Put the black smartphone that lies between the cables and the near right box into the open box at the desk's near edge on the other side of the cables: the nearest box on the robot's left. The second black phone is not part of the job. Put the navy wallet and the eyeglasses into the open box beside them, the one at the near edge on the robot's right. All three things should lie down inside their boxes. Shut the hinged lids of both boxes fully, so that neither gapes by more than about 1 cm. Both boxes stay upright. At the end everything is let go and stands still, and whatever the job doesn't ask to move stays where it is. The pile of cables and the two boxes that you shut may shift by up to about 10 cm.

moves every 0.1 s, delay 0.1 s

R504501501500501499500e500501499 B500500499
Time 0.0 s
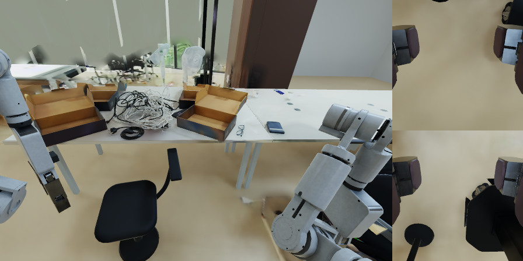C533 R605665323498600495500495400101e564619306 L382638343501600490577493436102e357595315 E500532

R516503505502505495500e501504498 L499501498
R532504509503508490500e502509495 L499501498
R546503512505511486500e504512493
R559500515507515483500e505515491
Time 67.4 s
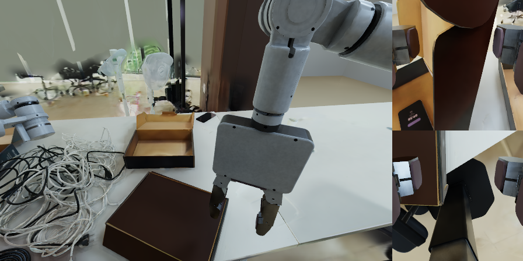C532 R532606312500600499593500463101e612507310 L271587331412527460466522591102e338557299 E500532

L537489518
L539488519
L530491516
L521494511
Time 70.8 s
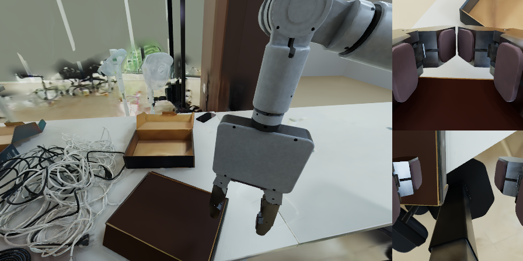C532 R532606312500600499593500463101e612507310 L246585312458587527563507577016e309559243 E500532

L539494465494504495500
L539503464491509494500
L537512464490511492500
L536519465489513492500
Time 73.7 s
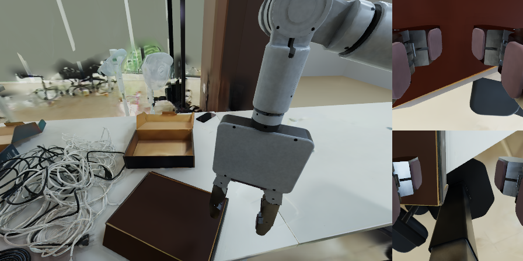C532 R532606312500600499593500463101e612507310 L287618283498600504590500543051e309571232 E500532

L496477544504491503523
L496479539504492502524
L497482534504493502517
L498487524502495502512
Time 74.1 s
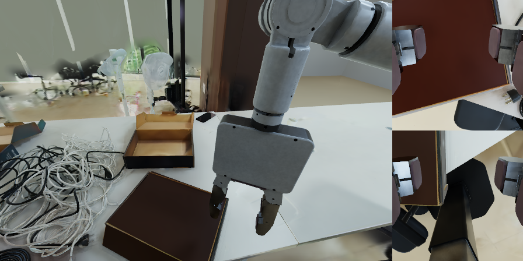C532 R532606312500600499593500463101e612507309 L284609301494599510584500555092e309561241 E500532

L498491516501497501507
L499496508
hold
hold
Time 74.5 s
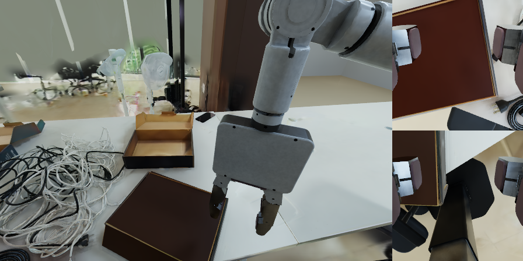C532 R532606312500600499593500463101e612507310 L283606307492599511581500558101e309558245 E500532

hold
hold
hold
hold
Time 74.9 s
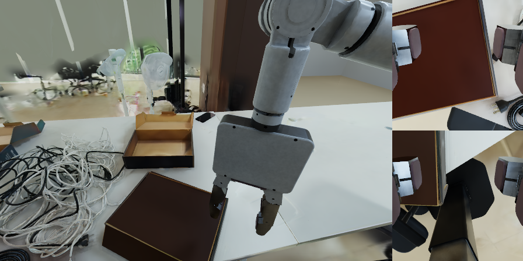C532 R532606312500600499593500463101e612507310 L283606307492599511581500558101e309558245 E500532

hold
hold
hold
hold
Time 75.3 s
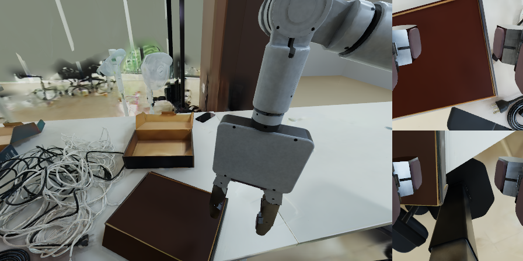C532 R532606312500600499593500463101e612507310 L283606307492599511581500558101e309558245 E500532

hold
hold
hold
hold
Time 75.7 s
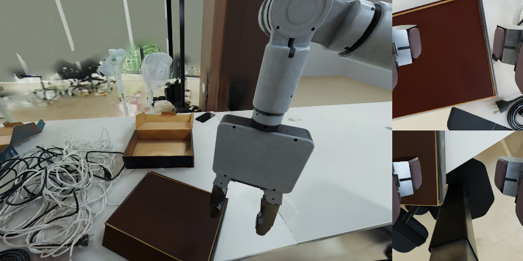C532 R532606312500600499593500463101e612507310 L283606307492599511581500558101e309558245 E500532

done
